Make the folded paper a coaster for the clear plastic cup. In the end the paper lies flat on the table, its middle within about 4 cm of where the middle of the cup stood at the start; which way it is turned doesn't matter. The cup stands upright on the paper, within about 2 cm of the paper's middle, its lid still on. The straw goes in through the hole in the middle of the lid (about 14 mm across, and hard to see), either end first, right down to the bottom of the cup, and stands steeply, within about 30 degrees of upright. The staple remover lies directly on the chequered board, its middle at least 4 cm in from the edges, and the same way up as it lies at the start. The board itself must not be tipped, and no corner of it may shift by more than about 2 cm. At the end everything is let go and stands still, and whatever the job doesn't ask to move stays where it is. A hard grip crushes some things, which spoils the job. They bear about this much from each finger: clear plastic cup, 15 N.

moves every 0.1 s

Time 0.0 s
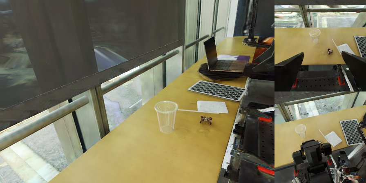C524 R585542373435561544556499583087

R495505502
R489510505501499501500
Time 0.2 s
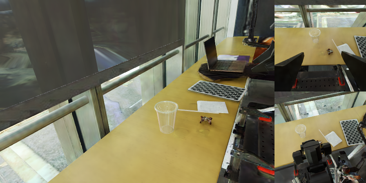C524 R584544374435561545556499583086

R475522511502498503500
R465531516503498505500
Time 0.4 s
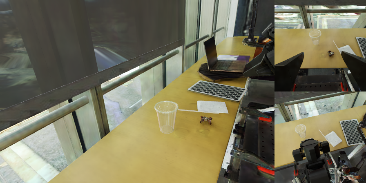C524 R579548376433559545555499583086

R457540520504498505500
R453542522504498506500
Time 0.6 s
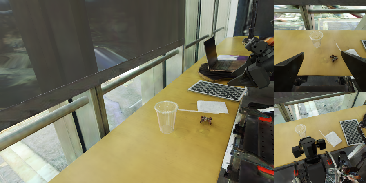C524 R569557380430555545554499584086

R452543523504498506500
R452543522504498506500
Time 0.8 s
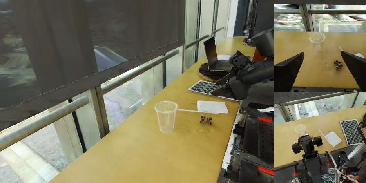C524 R560566385427551546553499585086

R451543522504498506500
R451544521504498507500
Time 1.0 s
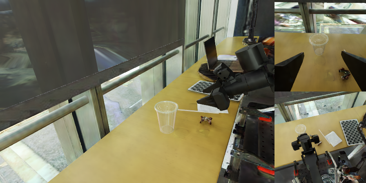C524 R550575389424547546551499586086

R455540521504499506500
R458535519503499506500
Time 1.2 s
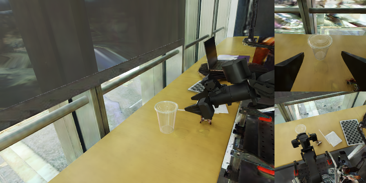C524 R541584392422542546551499586086

R471524514502500504500
R482516509501500503500
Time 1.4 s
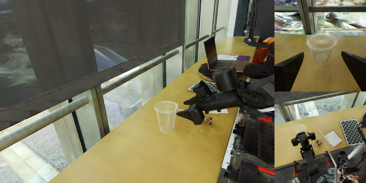C524 R535589395421540547551500586086

R492506504
R497501502
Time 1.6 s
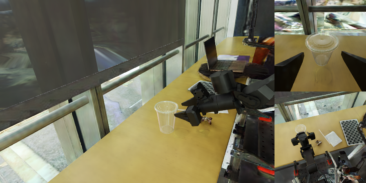C524 R534590395421539547551500586086

hold
hold
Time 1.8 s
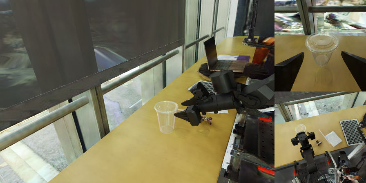C524 R534589395421539547551500586086

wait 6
R497506501
R495513503
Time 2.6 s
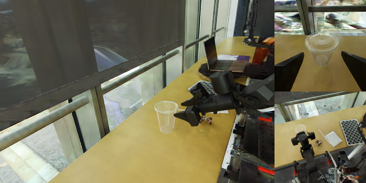C524 R533591396421539547551500586086

R490523507
R486531510
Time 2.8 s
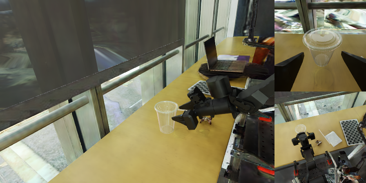C524 R531596397421539547551500586086

R485526510
R486518509
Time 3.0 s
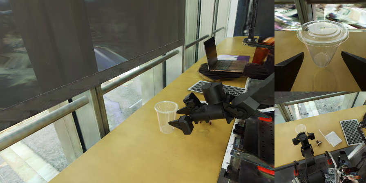C524 R528602399421539547551500586086

R486512509
R486511509
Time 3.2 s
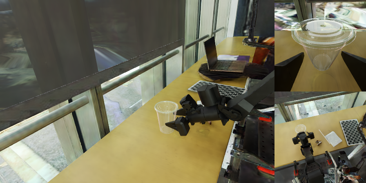C524 R525604401421539547551500586086

R487509508
R488507508
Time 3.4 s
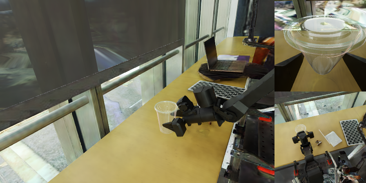C524 R523606402421539547551500586086

R493504504501500500495
R498501501501500500495
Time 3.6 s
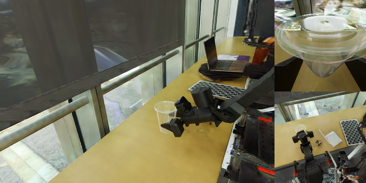C524 R522607403421539547551500586081

R501501500500500499495
R500501500500500499495
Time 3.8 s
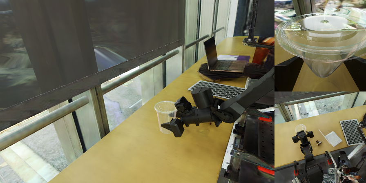C524 R522607403421539547551500586078

R500501500500500500495
hold
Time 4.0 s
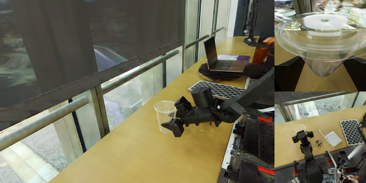C524 R522607403421539547551500586075

hold
hold
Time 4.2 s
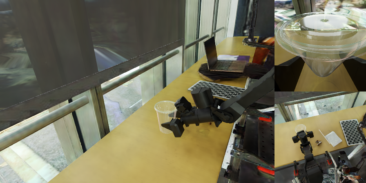C524 R522607403421539547551500586076

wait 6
R499493499500500500495
R498488497500499500495
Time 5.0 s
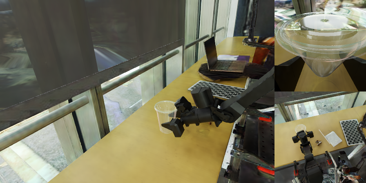C524 R522606402421539547551500586075

R490489484500497500495
R483493472500494500508
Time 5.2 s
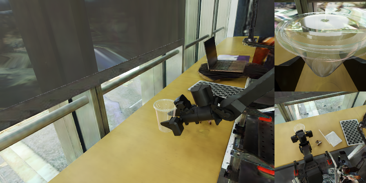C524 R519604399420539545549500587074

R477496462500492500500
R474499459500491500500
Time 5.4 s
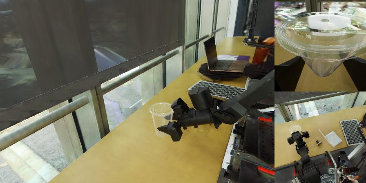C524 R515603391417539540544500590074

R473498457500491500500
R473499456500491500500
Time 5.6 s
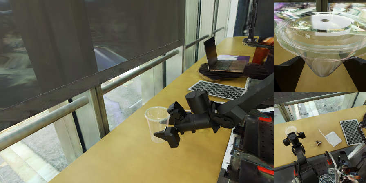C524 R510603382415539535538500593074

R475500459500492500500
R476500463500493501500
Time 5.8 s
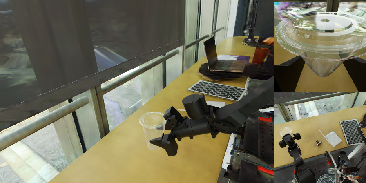C524 R505603373413539530532500595074

R484504475500495500500
R491507486500497500500
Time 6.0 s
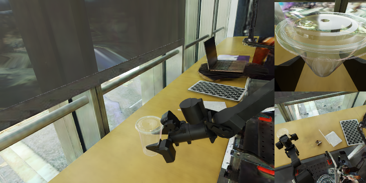C524 R502604369412539527529500596074

R497510496
R499509498
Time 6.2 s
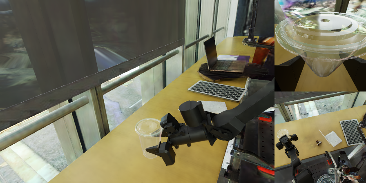C524 R502606368412539527529500596074

R499505499500500500514
R500502500500500500512
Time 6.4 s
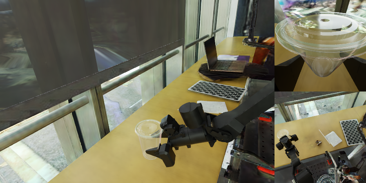C524 R502607368412539527529500596083

R500500500500500500507
hold
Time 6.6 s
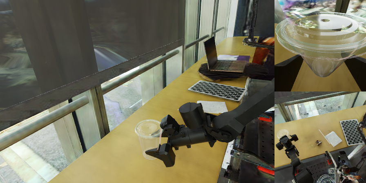C524 R502607368412539527529500596085

hold
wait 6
R507497497
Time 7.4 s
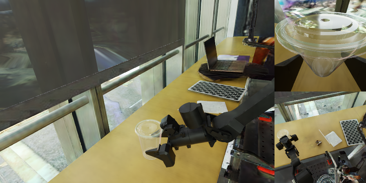C524 R502607368412539527529500596085

R514495495
R525491493
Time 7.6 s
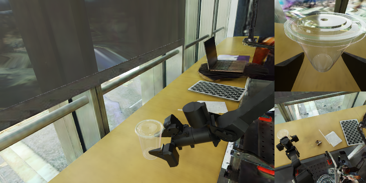C524 R506606367412540527529500596085

R531486490
R535485493497502499500
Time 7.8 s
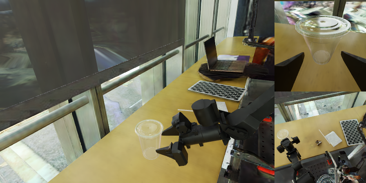C524 R510604366412539527529500596085

R536487499493505497500
R537494514483516492500
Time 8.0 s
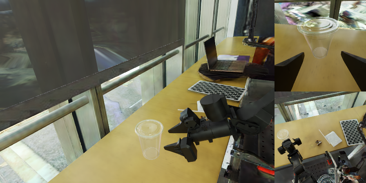C524 R519600366415544529534505594085

R538501525476524488500
R544502536471534486500
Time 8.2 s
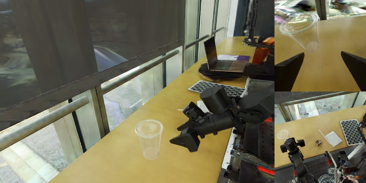C524 R527601372426558535553516583085

R549503540470539485500
R551502541473544485500
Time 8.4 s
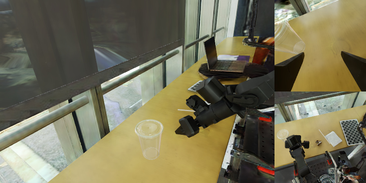C524 R537601380445573541576524560085

R552503541476546485500
R552502540481548486500
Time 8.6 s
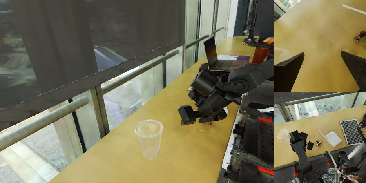C524 R547602389468584543593521529085

R553502541484549485500
R546501535490543486500
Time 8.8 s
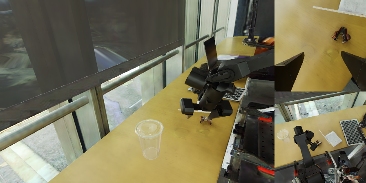C524 R557602397492590542599512495085

R538501529493537488500
R525501519497524492500
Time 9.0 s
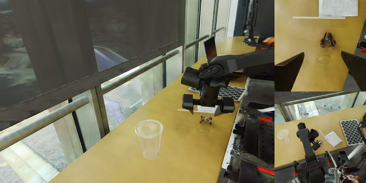C524 R563602401505592540597505476085

R516501511498515495500
R507501506500507498500
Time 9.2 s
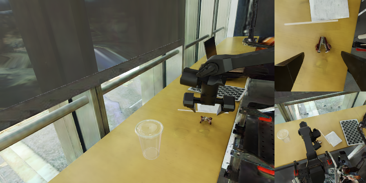C524 R567603404514592537593500464085

R502500502
hold
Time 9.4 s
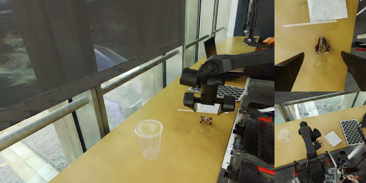C524 R567603405515592537593500463085

hold
hold
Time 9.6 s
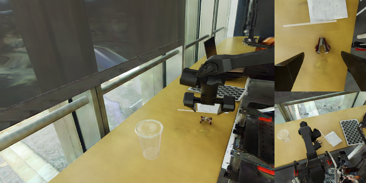C524 R567603405515592537593500463085

R501505501500498500479
R502509503500497500479
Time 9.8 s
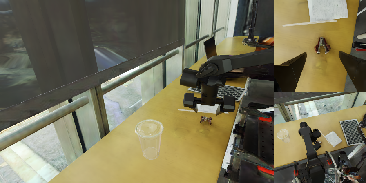C524 R567604405514592538593500464064

R503519505500495500490
R504525508500493500510
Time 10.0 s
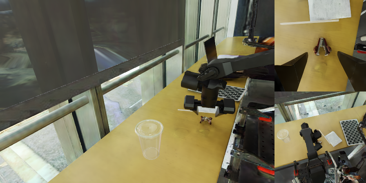C524 R568608406513592538595500467065

R504524508500495500500
R502520506500497500500
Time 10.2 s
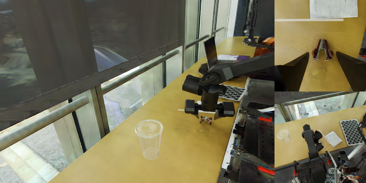C524 R569612407512592538596500471062

R501514505
R501513504
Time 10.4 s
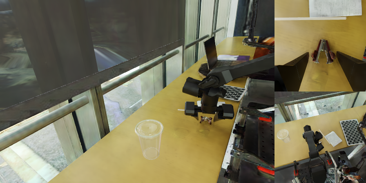C524 R569615408511592539596500471063

R500507502499500500461
R501502501500500500461
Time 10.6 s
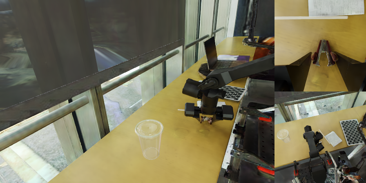C524 R569617409511592538596500471041

R500500500500500500475
R501500500500500500492
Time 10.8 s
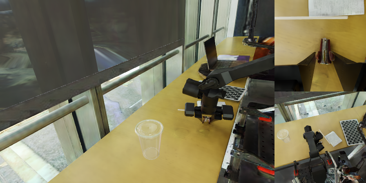C524 R569617409511592538596500471031

R500499500500500500494
R500500499500500500494
R500500500500500500493
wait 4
R498492502500500500487
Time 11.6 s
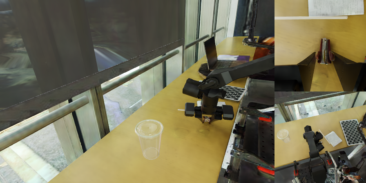C524 R569616409511592538596500471031

R496484503
R499476510
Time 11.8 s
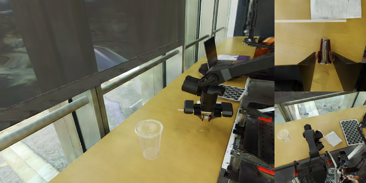C524 R568612410511592538596500471030

R503473515500499501490
R518482530502498502490
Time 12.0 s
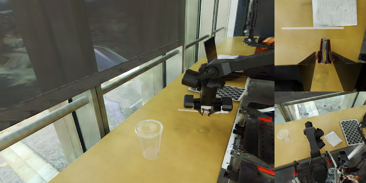C524 R568608412511592538596500472030

R530492541503497502490
R540499551504496501490
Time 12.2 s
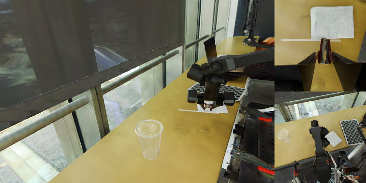C524 R576607423508591541597503474030

R544499554505495501490
R548499553507494501490
